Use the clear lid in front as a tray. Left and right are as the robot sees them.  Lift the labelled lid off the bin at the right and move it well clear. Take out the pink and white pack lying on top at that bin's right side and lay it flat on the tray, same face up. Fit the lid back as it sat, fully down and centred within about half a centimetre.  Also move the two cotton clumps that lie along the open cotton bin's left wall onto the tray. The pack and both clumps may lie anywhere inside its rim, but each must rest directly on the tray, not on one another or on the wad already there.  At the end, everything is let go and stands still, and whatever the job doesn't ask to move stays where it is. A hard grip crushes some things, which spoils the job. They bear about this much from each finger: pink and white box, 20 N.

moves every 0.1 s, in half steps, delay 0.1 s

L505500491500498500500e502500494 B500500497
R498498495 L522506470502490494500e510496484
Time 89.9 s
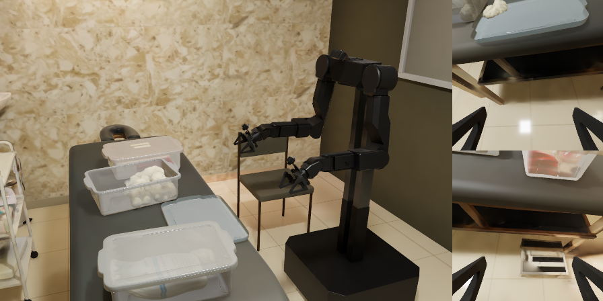C520 R511696780417551479467484593099e621675825 L561698653423553463468518593099e674674686

R500498496 L545502436505480491500e519488465
R500498496 L566494401504470489500e531480443
R498498495 L583482384505464487500e539470429
R498498495 L600478379510460484500e546462421
L612472379514458484500e552452417
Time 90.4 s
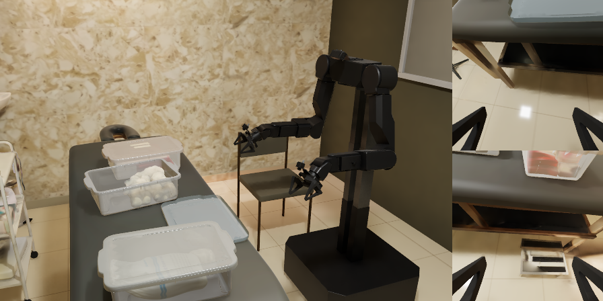C520 R511696780417551479467484593099e621675825 L574697633439562451447514584099e679669675

L616464387516456485500e553442413
L620456395520456486500e554432411
L616450415524458487500e551424414
L613444431524458487500e549418420
L599442451525462490500e543416429
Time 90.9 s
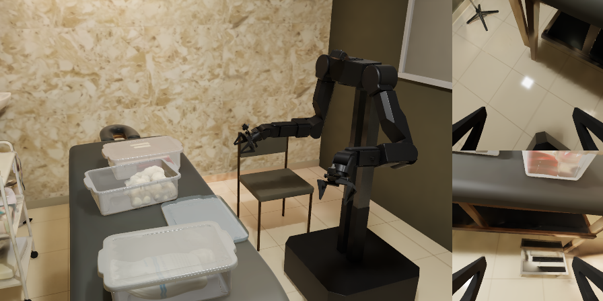C520 R511696780417551479467484593099e621675825 L601690609468579448421507560099e689655656

L585442467526466493500e539416435
L572446484525472494500e533420446
L560450492524476494500e527426457
L547458500519480494500e521438467
L533468502514486497500e515454476
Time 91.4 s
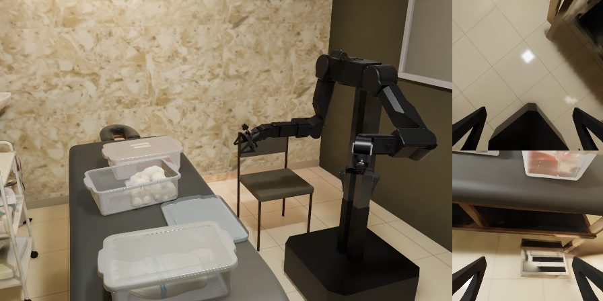C520 R511696780417551479467484593099e621675825 L623676601489593465405500531099e698634640

L519484507510494497500e511472487
L511496504e506488496
L504502506
L504504506
L504504506
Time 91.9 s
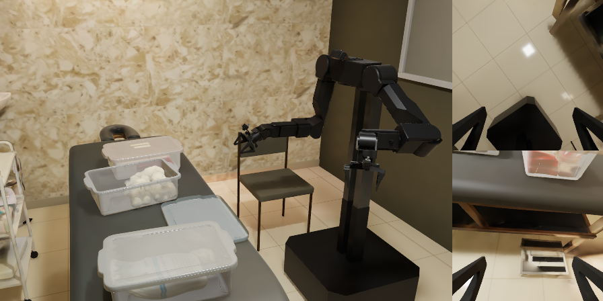C520 R511696780417551479467484593099e621675825 L626672601491595470404500527099e699629637

L504504506
L505504504
L503504503
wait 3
B505501496
B510502491
B515503487
B519504485
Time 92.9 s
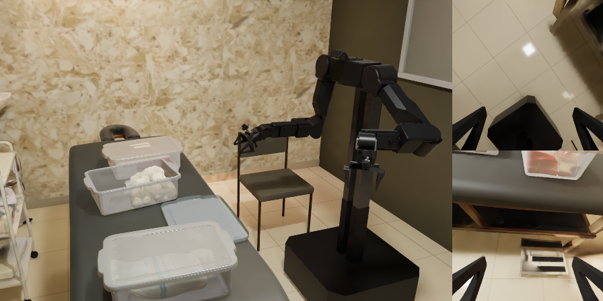C520 R511696781417551480468484593099e621675825 L625673602492595470404500527099e698629637

B520504484
B520504484
B520504485
B520504485
B520505485
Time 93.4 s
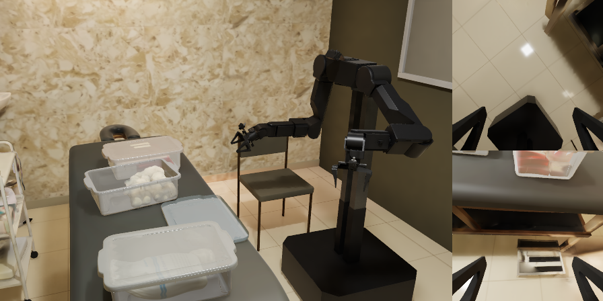C520 R506696785416551483471484595099e618675825 L613673601490595470405500531099e688629633

B520505485
B520505484
B520504484
B520504484
B521504484
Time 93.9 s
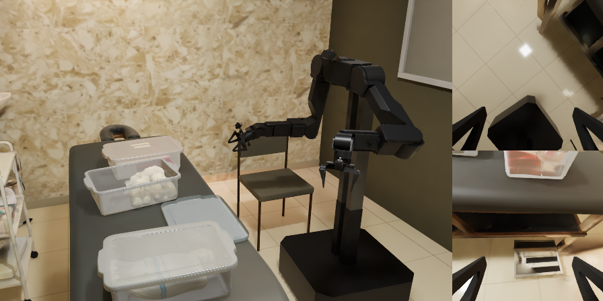C520 R502696789415551486475484596099e615675824 L602673601489595471406500535099e677629630

B521504484
B521505484
B520505484
B520505485
B520504485
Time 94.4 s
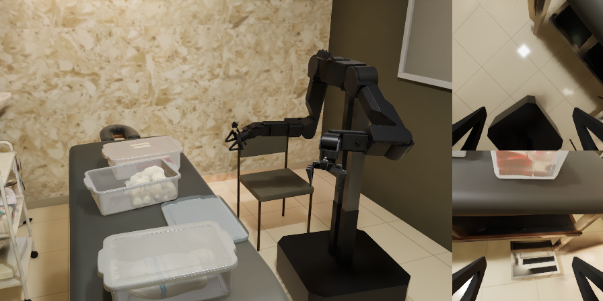C520 R497696793415551490479484597099e611675824 L589673601488595471408500539099e666629627

B520504485
B520504485
B520504484
B520505484
B520505484
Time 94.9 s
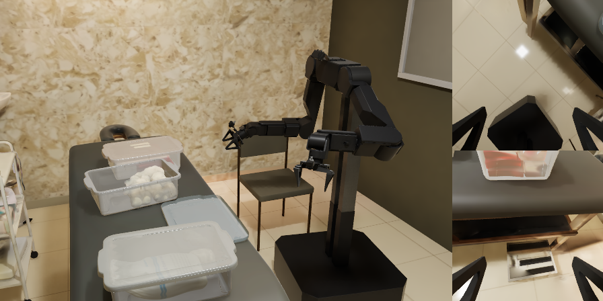C520 R493696797414551493483484597099e608675824 L577673602487595472409500542099e655629625

B520505484
B520505484
B520504485
B520504485
B520504485
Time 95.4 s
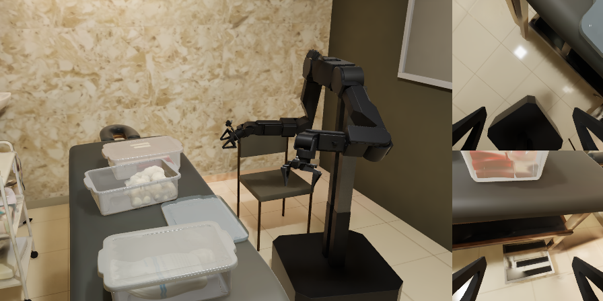C520 R489696801414551497487484598099e605675823 L565673603486595472411500546099e644629623

B520504484
B520504484
B520504484
B520504484
B520504485
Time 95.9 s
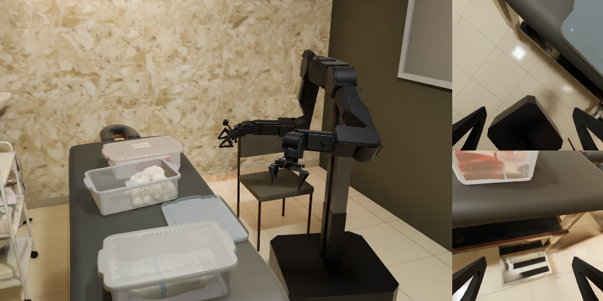C520 R485696806414551500491484598099e602675823 L553673604485595473413500550099e633629621

B520503485
B520503485
B521503484
B521503484
B521503484
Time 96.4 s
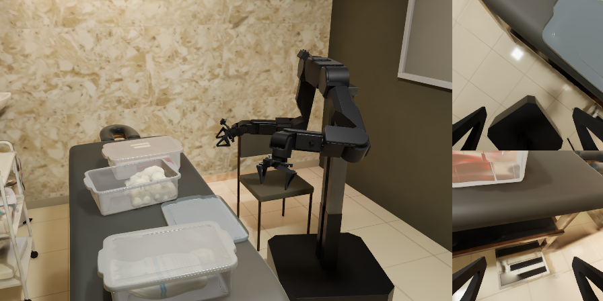C520 R481696810414551503495484599099e599675823 L542673606484595474415500553099e622629620

B521503484
B520503484
B520503485
B520503485
B520503485
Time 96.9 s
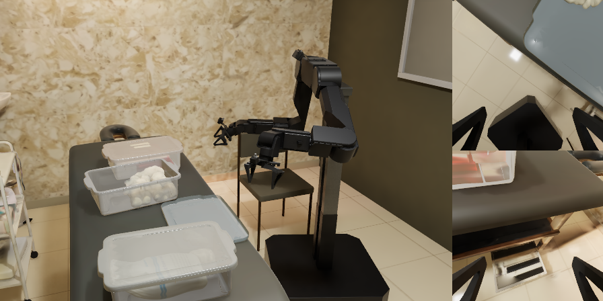C520 R478696815414551507499484599099e596675823 L530673609483595474417500556099e610629619

B521503484
B521503484
B521503484
B521503484
B520503485
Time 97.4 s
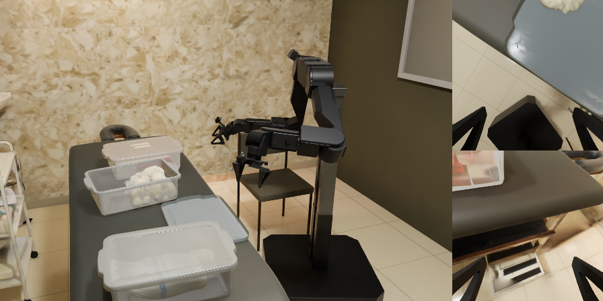C520 R474696820415551510503484599099e593675823 L518673612481595475420500560099e599629619

B520503485
B520503485
B520503484
B520503484
B521503484
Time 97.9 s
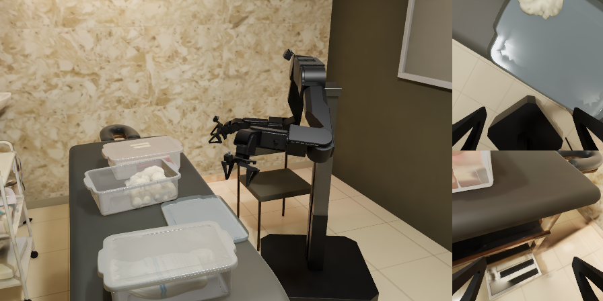C520 R471696825415551514507484599099e590675824 L507673616481595476422500563099e588629619

B521503484
B521503484
B521503485
B520503485
B520503484
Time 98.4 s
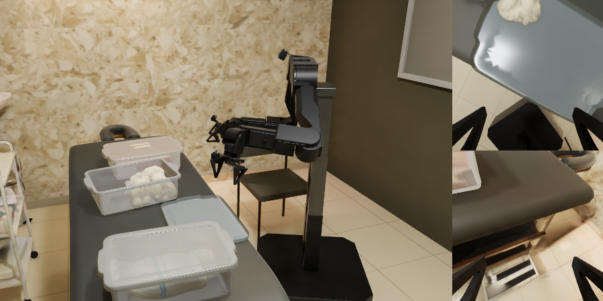C520 R468696831416551517511484598099e587675824 L495673620480595477425500566099e576629620

B520503484
B520503484
B521503484
B521503485
B521503485
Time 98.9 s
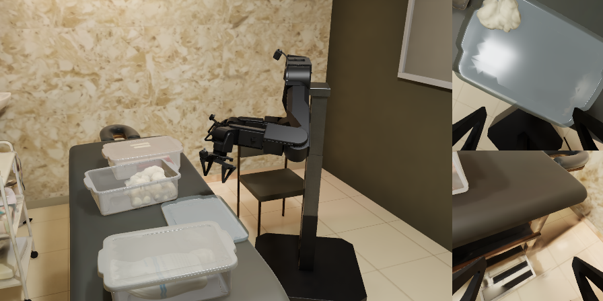C520 R466696836417551521515484598099e584675825 L484673624479595477427500569099e565629622

B521503485
B520503484
B520503484
B520503484
B520503484
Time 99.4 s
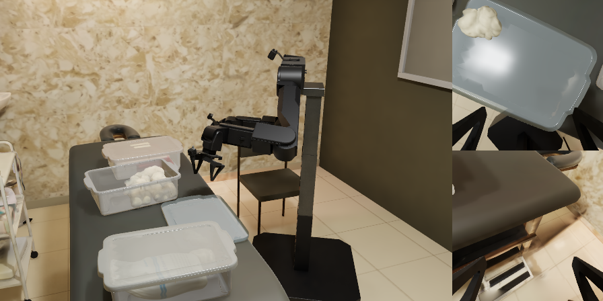C520 R463696842417551524518484597099e581675826 L473673629478595478430500572099e554629623

B521503484
B521504485
B521504485
B521504485
B520503484
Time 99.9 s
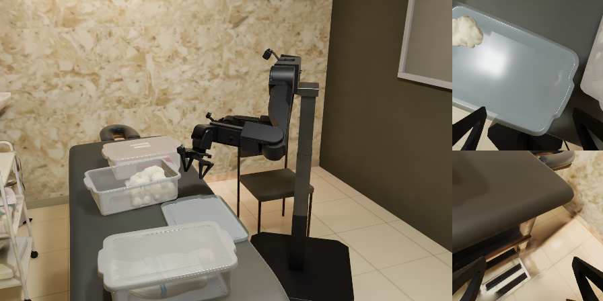C520 R461696847419551527522484596099e578675827 L462673635477595479433500574099e543629625

B520503484
B520503484
B520503484
B521503485
B521503485
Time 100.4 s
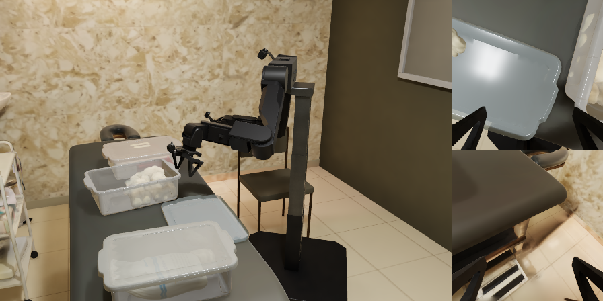C520 R459696853420551530526484595099e575675828 L452673640476595480436500577099e532629628

B521503485
B521504484
B520504484
B520504484
B520503484
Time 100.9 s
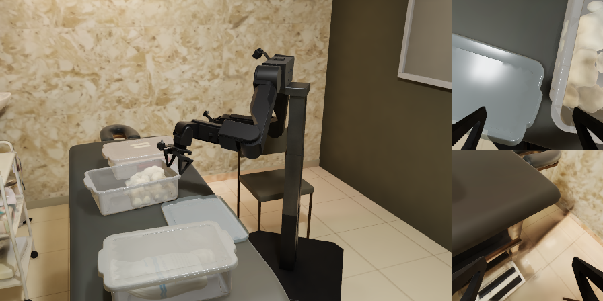C520 R457696859421551534530484594099e572675829 L441673647475595481439500580099e521629631

B521503484
B521503484
B521503485
B521504485
B520504485
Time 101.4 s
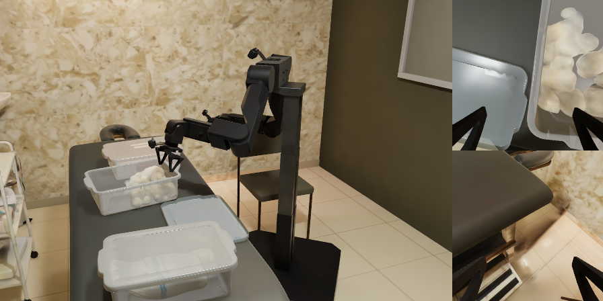C520 R455696865422551537534484593099e569675830 L431673653475595482443500582099e510629635

B520504484
B520503484
B520503484
B521503484
B521503485
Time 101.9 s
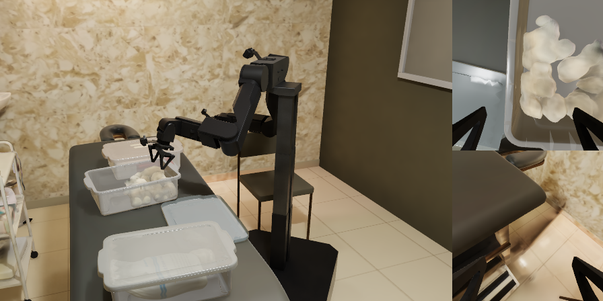C520 R454696870424551540537484592099e566675831 L422673660474595483446500584099e500629638

B521504484
B516503489
B511502493
B506501497
hold
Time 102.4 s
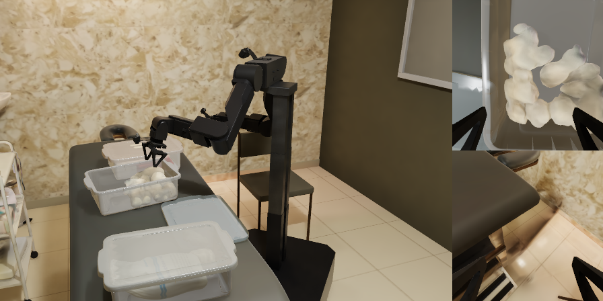C520 R453696875425551542540484590099e564675833 L414673666473595484449500586099e491629642

hold
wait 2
L504524494496502491488
L509548490493504479488
L514580481489504465494
L512592468485504461500e448476512
